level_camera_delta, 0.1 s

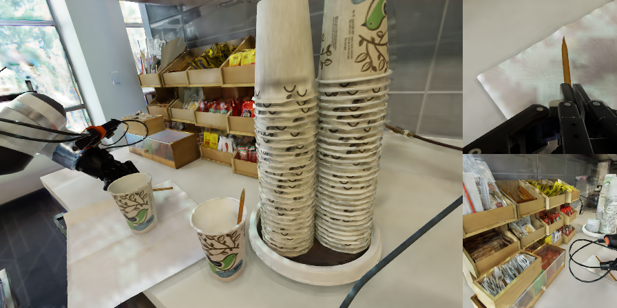R -273 294 532, 77 64 0, -1 0 -100, 7. Camera 329, -5 39 92, 99 12 0

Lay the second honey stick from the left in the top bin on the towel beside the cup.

R502507481500503500499
